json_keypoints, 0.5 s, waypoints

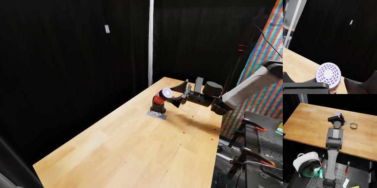R 599 118 148, 94 30 16, 21 -89 41, 74. Camera 358 652 474, 56 -66 -49, -77 -64 -1
{"arm": {"points": [486.1, 82.2, 129.6, 589.1, 159.7, 129.0, 609.1, 76.4, 167.7]}}

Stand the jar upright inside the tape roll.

{"arm": {"points": [531.0, 93.0, 121.2, 634.1, 170.2, 116.8, 654.9, 87.4, 156.1]}}
